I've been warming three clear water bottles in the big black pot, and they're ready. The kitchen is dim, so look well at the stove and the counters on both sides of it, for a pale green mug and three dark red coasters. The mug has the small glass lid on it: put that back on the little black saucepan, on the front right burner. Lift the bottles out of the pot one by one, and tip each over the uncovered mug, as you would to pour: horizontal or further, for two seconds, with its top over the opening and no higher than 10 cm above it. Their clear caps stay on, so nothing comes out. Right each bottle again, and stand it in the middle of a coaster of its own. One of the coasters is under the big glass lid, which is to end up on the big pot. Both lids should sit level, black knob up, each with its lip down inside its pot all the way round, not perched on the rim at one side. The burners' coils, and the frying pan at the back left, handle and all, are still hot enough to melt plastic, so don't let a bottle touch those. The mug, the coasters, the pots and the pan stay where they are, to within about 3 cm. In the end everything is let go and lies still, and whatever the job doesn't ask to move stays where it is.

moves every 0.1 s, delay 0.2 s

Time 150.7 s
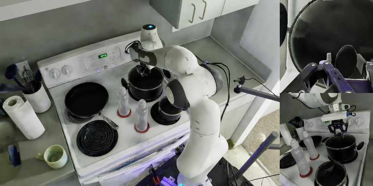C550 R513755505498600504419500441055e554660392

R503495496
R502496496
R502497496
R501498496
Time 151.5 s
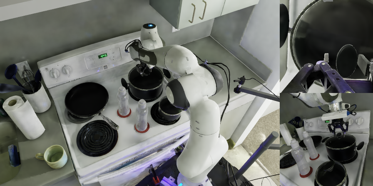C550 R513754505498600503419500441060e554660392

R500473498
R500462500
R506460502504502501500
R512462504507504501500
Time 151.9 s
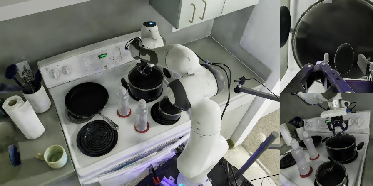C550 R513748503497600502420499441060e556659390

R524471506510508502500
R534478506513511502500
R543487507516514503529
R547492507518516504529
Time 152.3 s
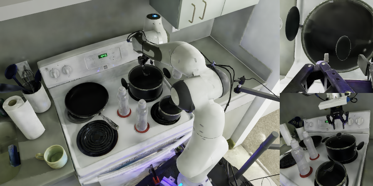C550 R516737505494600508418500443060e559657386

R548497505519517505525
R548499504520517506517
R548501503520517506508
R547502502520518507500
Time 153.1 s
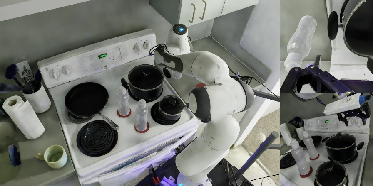C550 R545733512493590544404506472088e572652370

R530503500514511506500
R524502499512509505500
R520501500511508504500
R517500501510507504500
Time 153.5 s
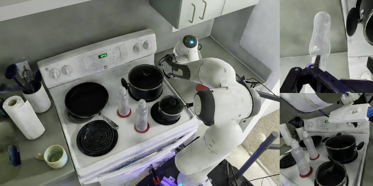C550 R557733513496582558401505486088e575651366

R515501500509506504500
R510501500507504503500
R508500500506503503500
R507500500506503502500
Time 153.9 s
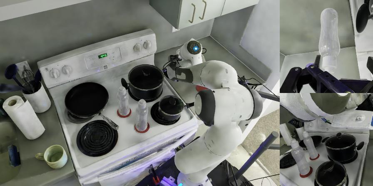C550 R563734514497577564400503492088e576651365

R507500500506504502500
R508501500506504502500
R507501500506503503500
R503501500505502503500
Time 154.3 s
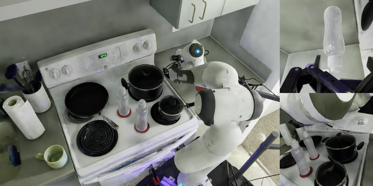C550 R567734515499574567400502495088e576651365

R500501500504502502500
R498501500503501502500
R498500500503501502500
R497500500503501501500
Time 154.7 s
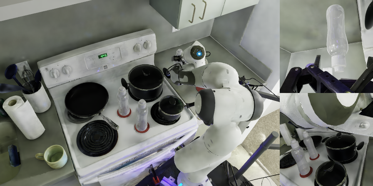C550 R569734515499573569400501497088e576651364

R497501500503501501500
R497502499
R498502499
hold
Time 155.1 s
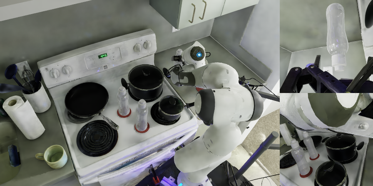C550 R568734514499571570400500498088e576651364

hold
hold
hold
R500506507
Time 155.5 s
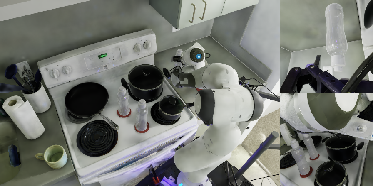C550 R568734514499571571400500498088e576651364

R500512512
R500522522
R501531531
R501535539
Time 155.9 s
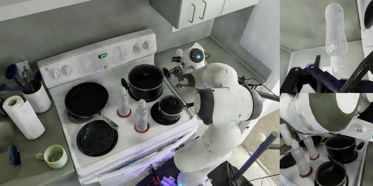C550 R568735515499571571400500498088e575651366

R500536544
R500526536
R499523535
R500520532
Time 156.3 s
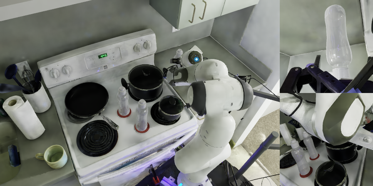C550 R568746523499571570400499500088e571653378

R502518530
R502514525
R501513522
R500511520
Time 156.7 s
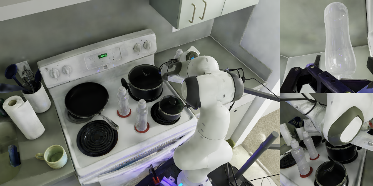C550 R568751529499571570400499499088e568656387

R499509518
R499508516
R499508515
R499508515
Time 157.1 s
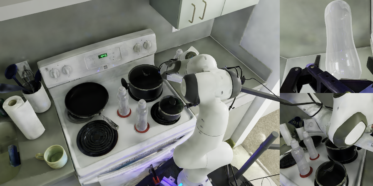C550 R568755532499571570400500499088e568658392

R499507514
R499506513
R499505512
R499503510
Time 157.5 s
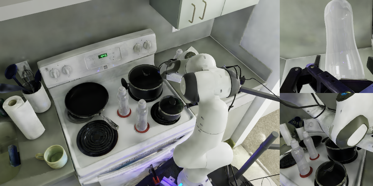C550 R568757535499571570400500499088e569659395

R499502508
R499501507
R500500506
R499500505500498500460
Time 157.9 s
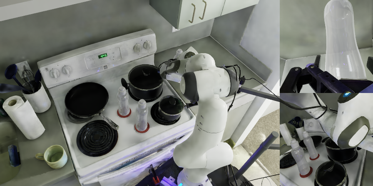C550 R568758536499571570400500499088e569660396

R499501504500499500460
R500501502500499500460e496502503
R501501501499500500460e494501501
R498500500499499500460
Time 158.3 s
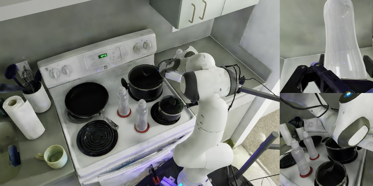C550 R568758537499571571400500498072e569661397

R497500499499499500460
R499500498499500500460
R500500498
R500500498
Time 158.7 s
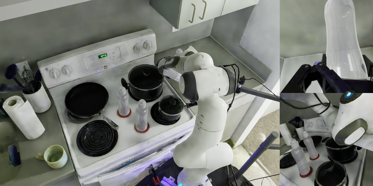C550 R568758538499570571400500498067e568661398

R500500498
R500500498
R500500498
R500500498
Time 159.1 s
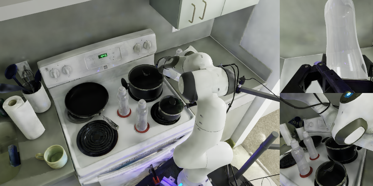C550 R568758538499571571400500498067e567661398

R500500498
R500500498
R500500498
R500500498
R500500498
R500500498
R500500498
R500500498
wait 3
R500494498
R500488498
R500475499
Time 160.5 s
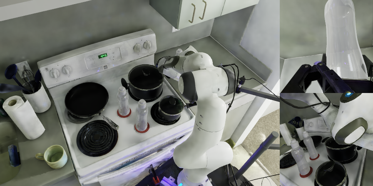C550 R568758538499571570400500498067e567661397

R500463500
R504458504502502501490
R508459508502503501490
R519468513502507500490
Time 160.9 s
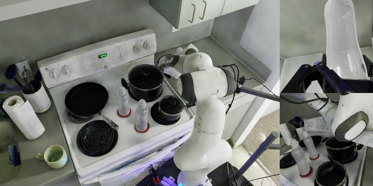C550 R568753537499572569400500498067e566659394

R527476518502510498490
R535484518503513497490
R539489517504515496490
R541491512505516496490
